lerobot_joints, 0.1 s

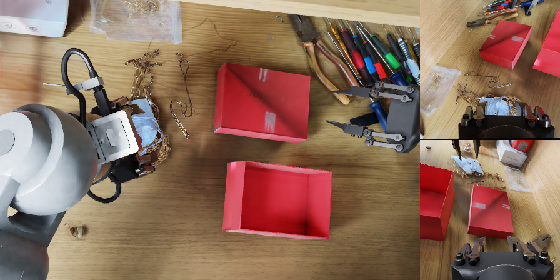R joints 102 -53 -144 102 -11 8 -68, 377 -186 57, 28 68 -68, 94 -7 32, 42. L joints 77 -64 -16 -120 34 38 61, 323 83 54, 33 -48 -81, -91 -41 -12, 52. Camera 136 210 859, 21 -25 -94, 1 -97 26
{"right_j1.pos": 102.4, "right_j2.pos": -52.7, "right_j3.pos": -144.5, "right_j4.pos": 102.2, "right_j5.pos": -11.4, "right_j6.pos": 7.9, "right_j7.pos": -68.3, "right_grip.pos": 47, "left_j1.pos": 76.6, "left_j2.pos": -64.0, "left_j3.pos": -16.4, "left_j4.pos": -120.2, "left_j5.pos": 34.1, "left_j6.pos": 38.1, "left_j7.pos": 60.5, "left_grip.pos": 58}

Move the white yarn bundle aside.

{"right_j1.pos": 102.3, "right_j2.pos": -51.4, "right_j3.pos": -145.4, "right_j4.pos": 102.2, "right_j5.pos": -10.6, "right_j6.pos": 7.6, "right_j7.pos": -67.2, "right_grip.pos": 48, "left_j1.pos": 83.6, "left_j2.pos": -65.6, "left_j3.pos": -21.2, "left_j4.pos": -124.1, "left_j5.pos": 33.6, "left_j6.pos": 39.3, "left_j7.pos": 57.3, "left_grip.pos": 53}
